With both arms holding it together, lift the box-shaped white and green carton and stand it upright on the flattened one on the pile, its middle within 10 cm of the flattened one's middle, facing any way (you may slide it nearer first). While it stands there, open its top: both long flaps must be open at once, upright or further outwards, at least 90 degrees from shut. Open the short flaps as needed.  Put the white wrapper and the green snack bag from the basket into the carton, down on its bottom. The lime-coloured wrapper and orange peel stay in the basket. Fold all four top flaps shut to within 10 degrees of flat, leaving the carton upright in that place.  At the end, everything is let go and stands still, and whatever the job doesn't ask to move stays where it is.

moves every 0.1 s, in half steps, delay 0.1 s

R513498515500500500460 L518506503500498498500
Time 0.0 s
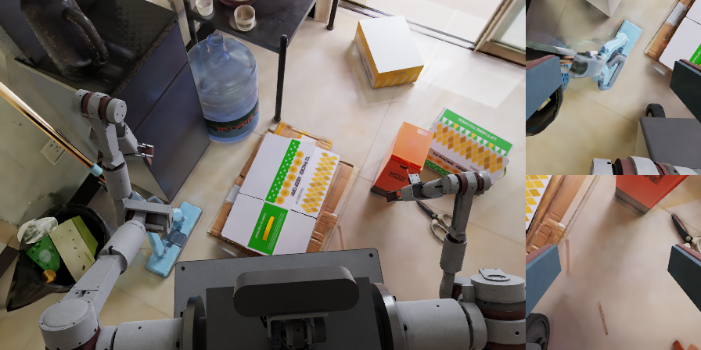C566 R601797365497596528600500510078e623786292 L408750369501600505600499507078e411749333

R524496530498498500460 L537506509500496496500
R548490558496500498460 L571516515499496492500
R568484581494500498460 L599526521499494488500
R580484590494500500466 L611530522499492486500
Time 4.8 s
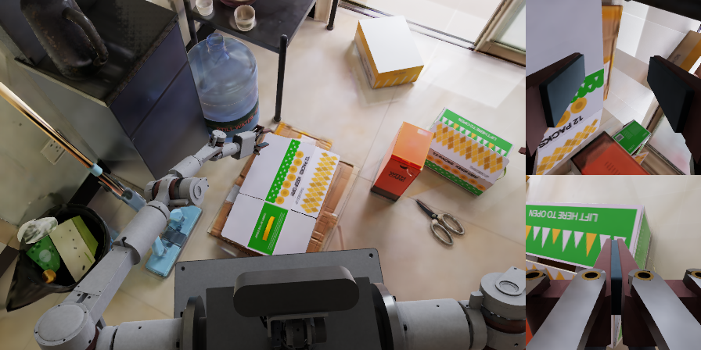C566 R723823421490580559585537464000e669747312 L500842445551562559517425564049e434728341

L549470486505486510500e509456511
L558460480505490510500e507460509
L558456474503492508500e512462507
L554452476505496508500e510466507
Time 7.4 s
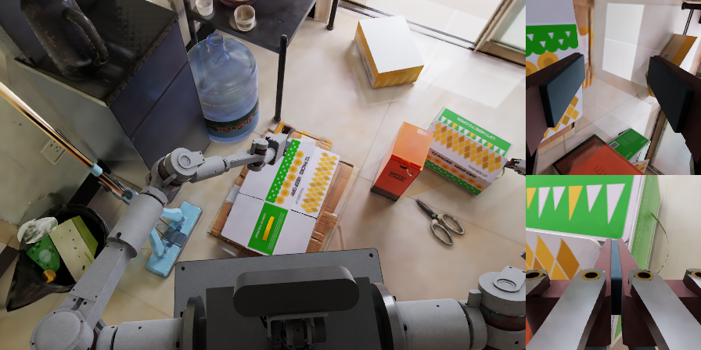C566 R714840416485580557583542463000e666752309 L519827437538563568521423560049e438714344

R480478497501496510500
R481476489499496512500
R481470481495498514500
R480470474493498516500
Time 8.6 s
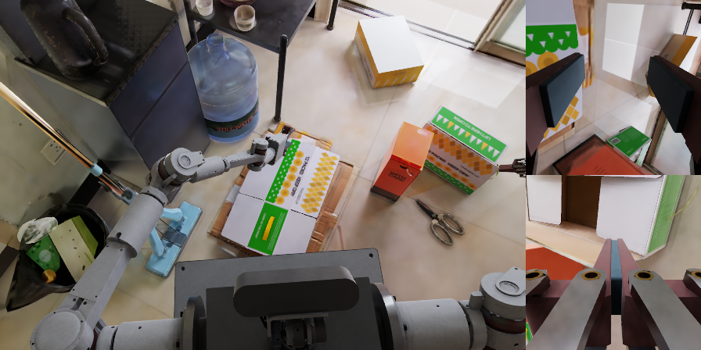C566 R701819401459583537575554463000e671744311 L519827437538563568521423560049e438714344

R513442491513458481540
R492478505516440473540
R475496514518432471540
R471504518520430469524
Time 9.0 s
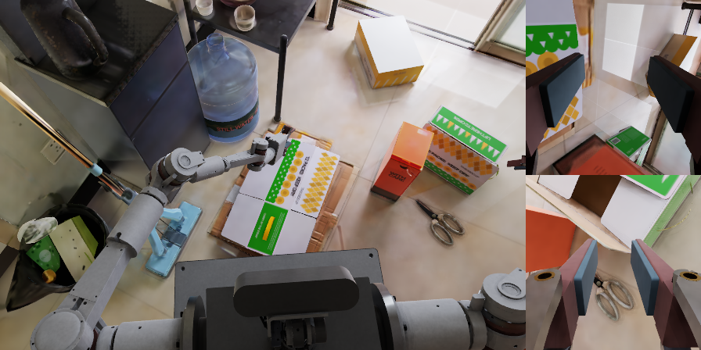C566 R702811400460586532590543498034e673741313 L519827437538563568521423560049e438714344

R469508518518428467511
R469508516518428469500
R469508518518428469500
R469510518518428469500
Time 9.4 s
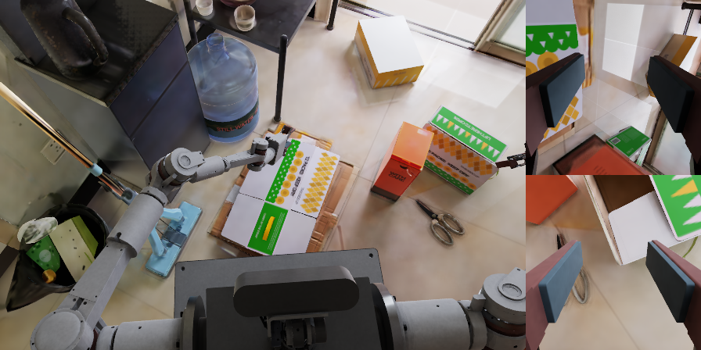C566 R695813404467592524580513559050e668744316 L519827437538563568521423560049e438714344

R477508512514446477500
R485506507509466485500
R492504501505484492500
R496502500
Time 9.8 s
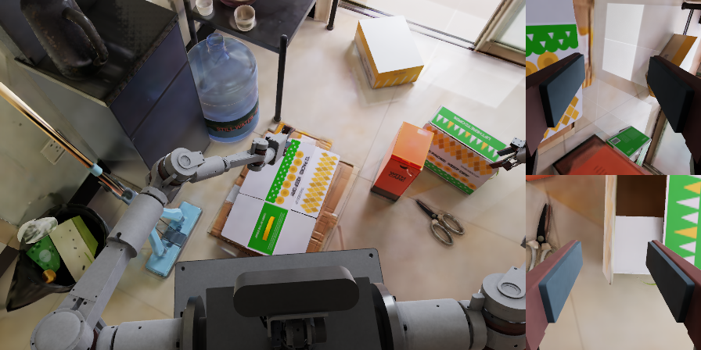C566 R691814406473594521560499580050e665748317 L519827437538563568521423560049e438714344

hold
hold
R492510503498504500500
R483520507498508500500
R477538512500506502500
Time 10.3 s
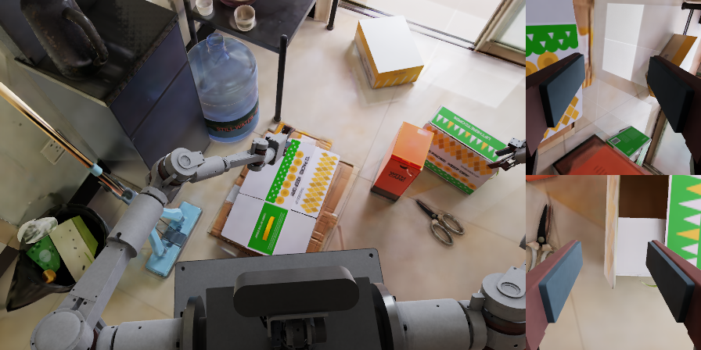C566 R689816406473594521562500579050e664749316 L519827437538563568521423560049e438714344

R475554512498506502500
R473558510
R477558510
R478540498
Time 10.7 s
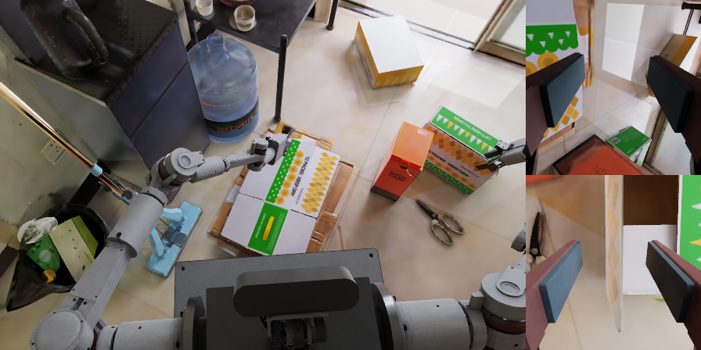C566 R685825409473594522564500577050e661752317 L519827437538563568521423560049e438714344

R477524488
R489512491500500500460
R496502496500500500460
R500498498500500500461
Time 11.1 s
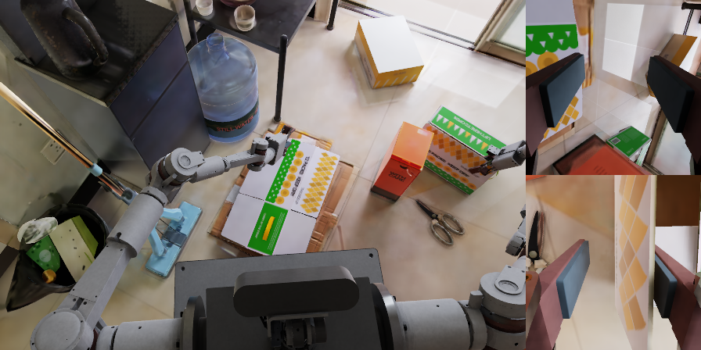C566 R682831408474594521564500577030e659755315 L519827437538563568521423560049e438714344

R502496498500500500480
hold
hold
hold
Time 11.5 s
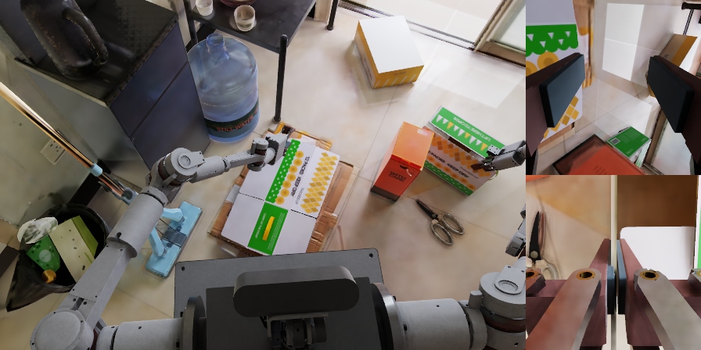C566 R682831408474594521564500577002e659755315 L519827437538563568521423560049e438714344

hold
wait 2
R495494508502498498499
R489490515502496498499
R476486526504492498499
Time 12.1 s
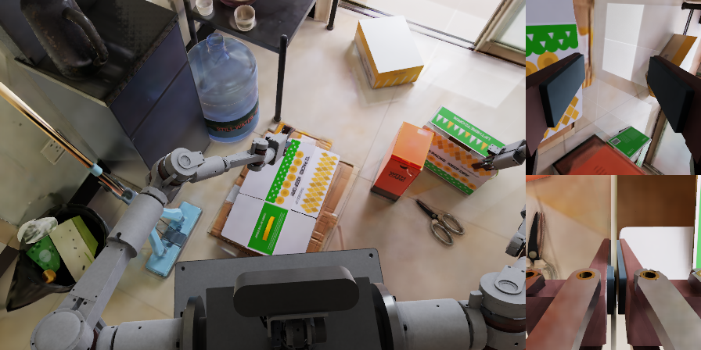C566 R682829409474594522564499577002e659755315 L519827437538563568521423560049e438715344

R467478540506488496499 Le478522498
R458474551506486494499 Le472526500
R452472555506486496499
R443470564506486496499
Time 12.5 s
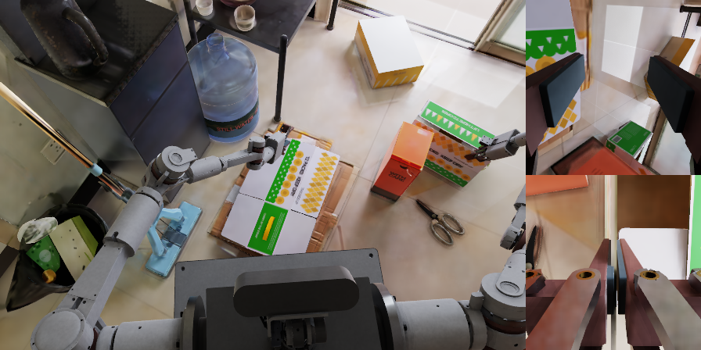C566 R673824418474594523555494583002e654754322 L519826438537563568521423560049e434717344

R439472568504486496499
R433472567504488496499 Le472530496
R431472567506488498499 Le470534496
R427476567506488498499 L496502502
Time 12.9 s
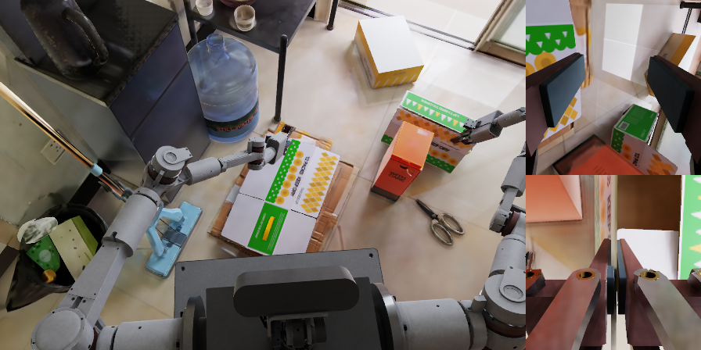C566 R659818433475594525547490588002e647749332 L519826438537563568521423560049e433719344

R425478567504490498499
R423480563504490498499
R419480560506490498499 Le474532494
R418486554506492496499 Le475536492
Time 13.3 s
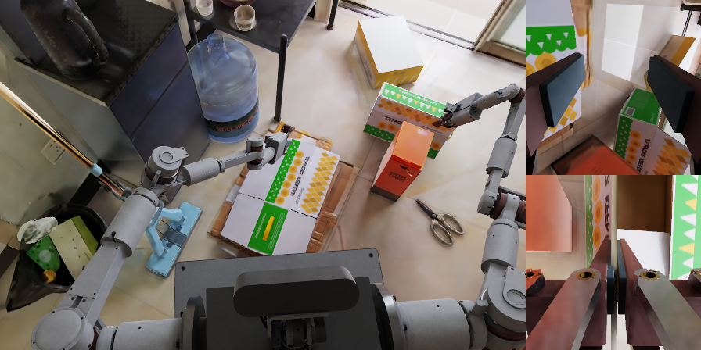C566 R645815445474593526541486590002e640744340 L519826438538563568521423560049e432720343

R414486552508492497499
R412490546508494497499
R409492539508494497499
R407496531512494495499 Le480530493
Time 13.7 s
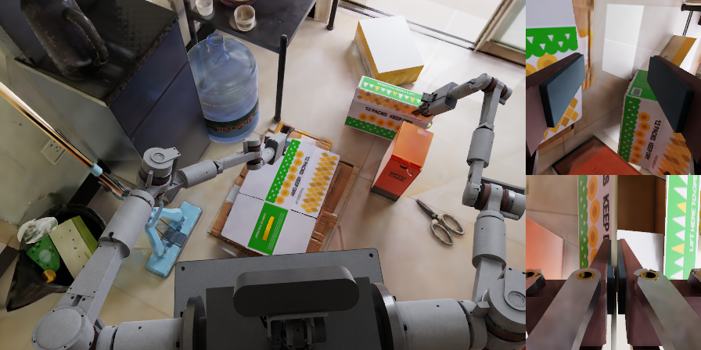C566 R627813455475592530536480591002e630744344 L519826438538563568521423560049e429724343

R406498523514496495499 Le481534491
R403502511519498493499
R400508503521498491499
R403516485523498492499
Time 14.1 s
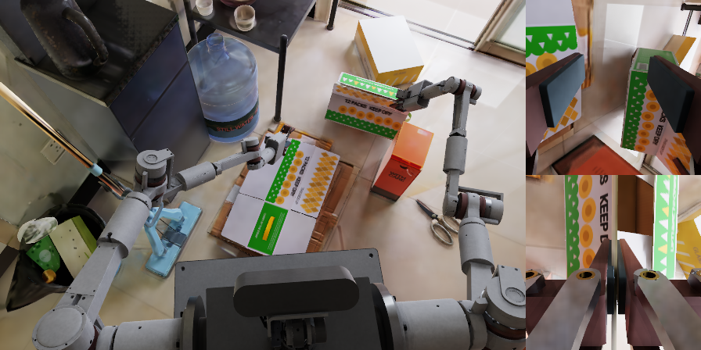C566 R607811460479589541532466588002e620755340 L519826437538563568521423560049e427727342

R406518473527500492499e448592420 Le485528491
R409522461529500490499e449592404 L494488500504500500500e469528492
R411524453531500490499 L488478499504500496500
R422526446529502488499 L480458499510504497500
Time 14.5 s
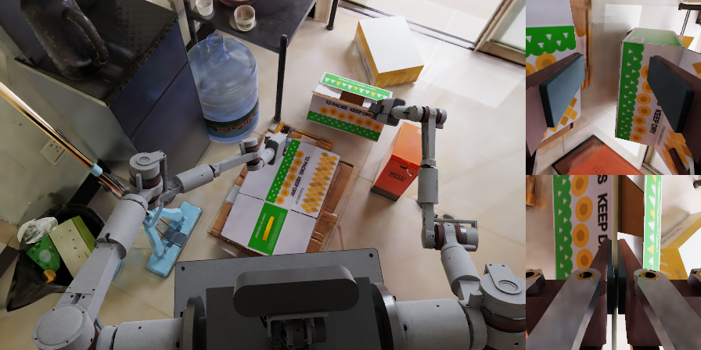C566 R589814455486579560530446579002e610773323 L519825437538562569521422559049e423730341

R430528441529502488499 L470446498514506497500
R436526443527500490499 L472446502514504499500
R448532444521502490499 L478456502512502499500e445524488
R456528449523504490499 L489476509506502498500e469530486
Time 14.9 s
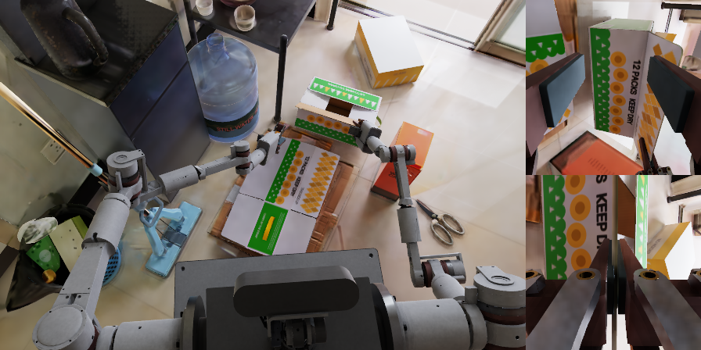C566 R575819444494565576525428564002e604786301 L514816436542555572521417551049e412730341

R454524448523502492499 L495492516
R465526453517502493499 L506508529
R470518466514502495499 L515516541
R484512479506500496499 L523522546
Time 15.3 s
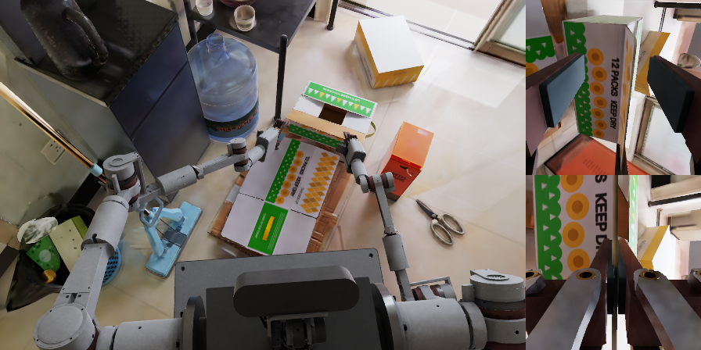C566 R568822436499552585521417551002e598790285 L514816440543554573521416550049e413733340

R491506489 L526528550e579518490
L521522540502500502460e569516487
L516520529502498500460
L509510517502500500462
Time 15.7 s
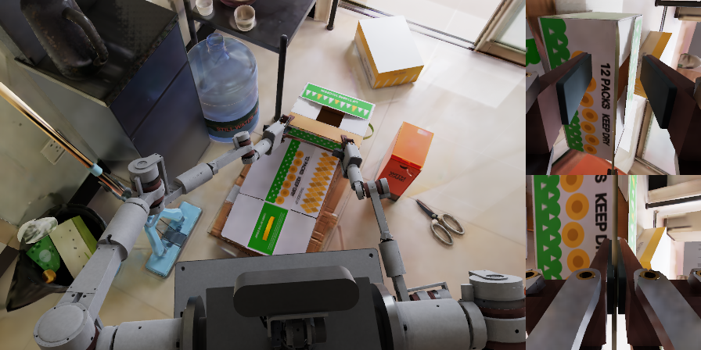C566 R566823434500551586520416550002e596791282 L520821450542553574521415549020e427734339

L500506504500500502481
L500500500
hold
L496502502
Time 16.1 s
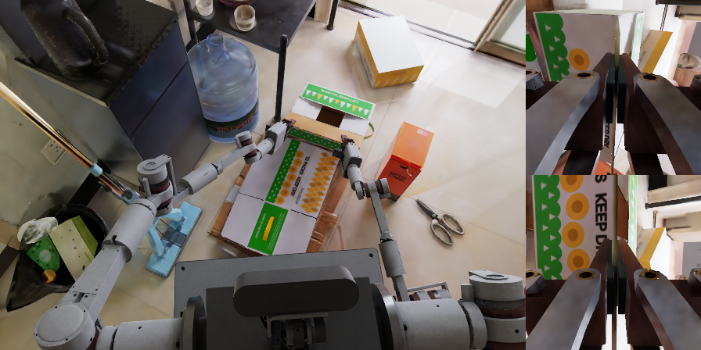C566 R566823434500551586520415550002e596791282 L521822449543553573520416550002e431734338

L496502502
hold
hold
hold
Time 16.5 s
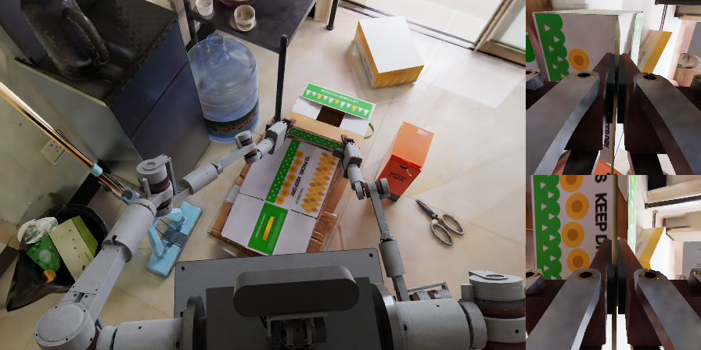C566 R566823434500550586520415549002e596791282 L521822449543553573521415549002e431734338

R502488506502500500499 L502488506
R505474512 L505474512
R512452525504500498499 L510452525504500498498
R515434537 L515434537504500496498e511474509
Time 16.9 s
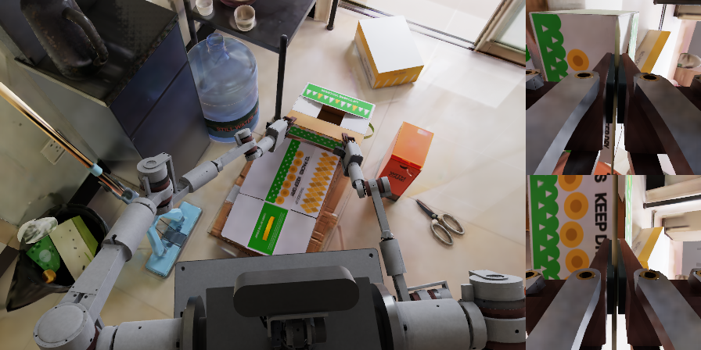C566 R566820435500550587520415549002e597791283 L522818451543553573521415549002e431732339

R513420535504500498499 L513422535504500498498
R512414531 L510418531
R504414506504500500499 L501416508502500498498
R493414485 L493416485
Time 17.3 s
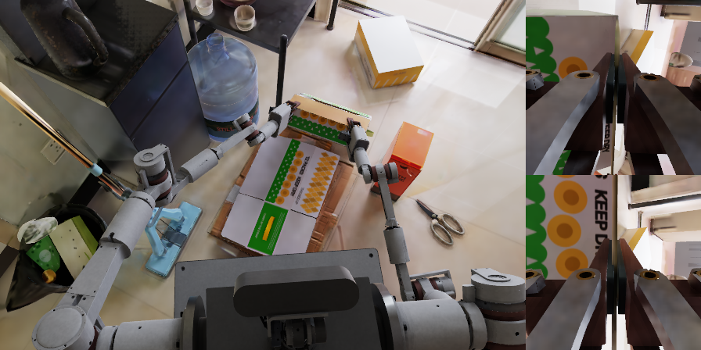C566 R569801441500548588519414547002e598789290 L524800457543551575520414547002e428726342

R483430465502498500499 L477430464502498500498e411506506
R475446452502496500499e507504486 L474444446502496500498e410526495
R470470446500492500499e518506477 L471462430500492496498
R466482443500488500499 L457482425500488500498
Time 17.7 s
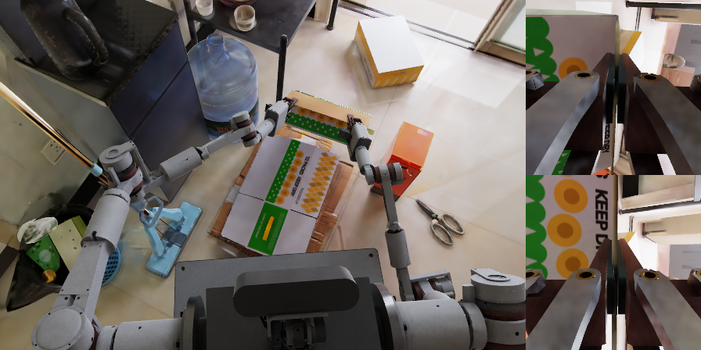C566 R564789432497546589518413546002e599790288 L519787446540550577518413546002e412727342

R464494445500484500499 L452494422500484500498
R461498451500482500499 L456496421500484498498e452560468
R457504463500480500499 L451502424500480498498e464568465
R454504471500476500499 L445506428498476500498
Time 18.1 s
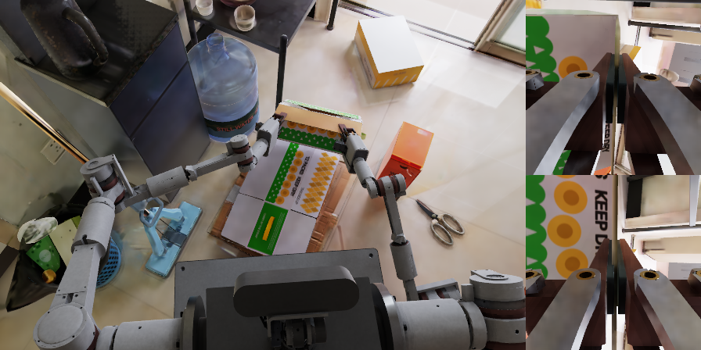C566 R556788422487547587512413548002e603791283 L510787431531550581512413548002e402734339

R449506478500474500499 L443510432498474500498
R447508486500474498499 L443508436500474498498
R440512492500474498499 L440512439500474498498
R432514493500472500499 L436514445500474500498
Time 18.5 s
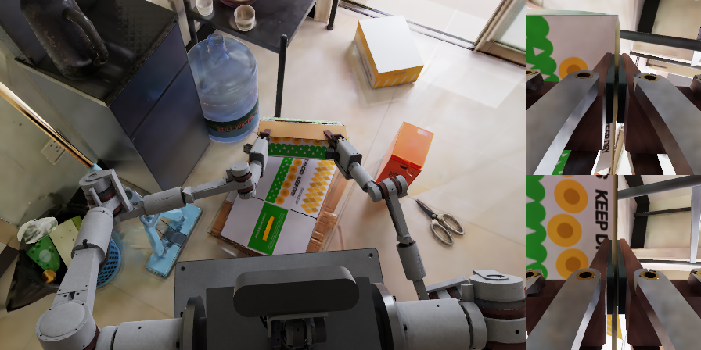C566 R543790418469547583502413550002e611790284 L496788417514550585503413550002e398742334

R433520489500476500499e522492526 L436520447500478500498
R435526485500482498499 L438526447498482498498
R453528462496488498499 L454530438496488498498
R468528440494494498499 L473530430494494498498
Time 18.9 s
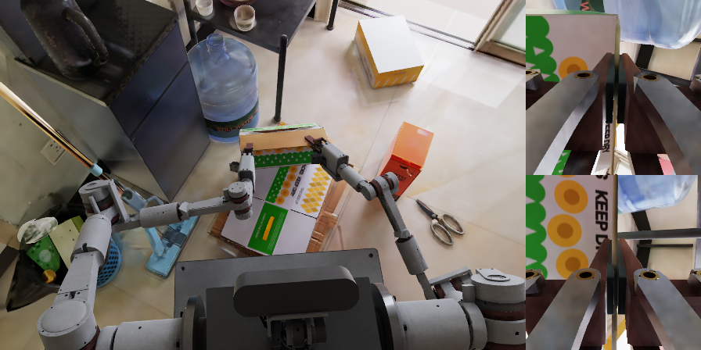C566 R528794413455547576493414550002e614790286 L481793404500551586494414550002e395749329

R490524423490500499499 L492524421488500499498
R504520412486502499499 L504518416484502497498
R509516410480502497499e506504466 L510512417480502497498
R508512414476500496499e503502482 L510510419476500496498e506492506
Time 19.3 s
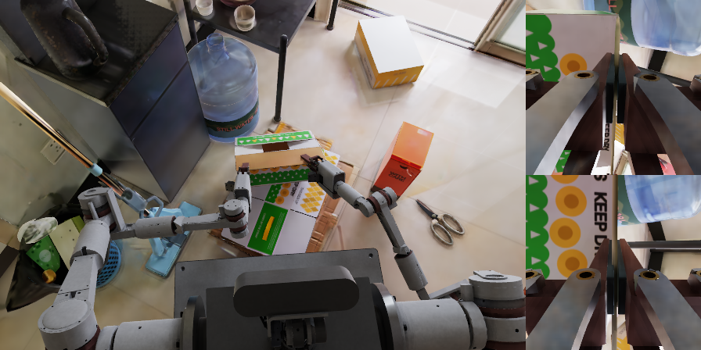C566 R527799395456556570492420559002e613791279 L481797386501560580493420560002e393751326

R510514424474500496499 L511512427474500494498e505488510
R509514432472500496499 L511512435474502496498
R508518442472500498499 L508516444472500496498
R506522450474500498499 L506522450472500496498
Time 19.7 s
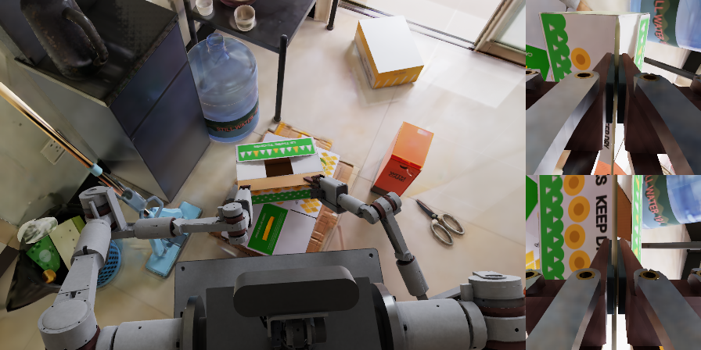C566 R529802380458569558490433573002e612792277 L482800373503574567491433574002e394751327

R505528458474500496499 L507528460472500496498
R505532464472500496499 L505534464472500496498e496492506
R504534470472500496499 L504534470472498496498e494490506
R502536474474500496499 L500534476472498498498
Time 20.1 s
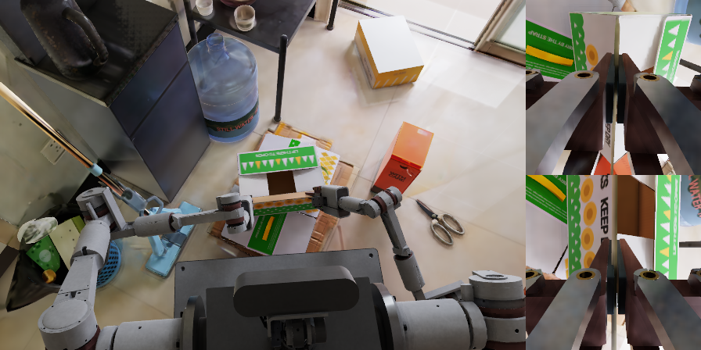C566 R530809371460582542489450586002e609791280 L484807363505586550489451586002e394752326

R501530482478500498499 L501530482476500496498
R501526486480500499499 L501528488480498497498
R502516494488500497499 L498518494488498499498
R500508498 L498508498
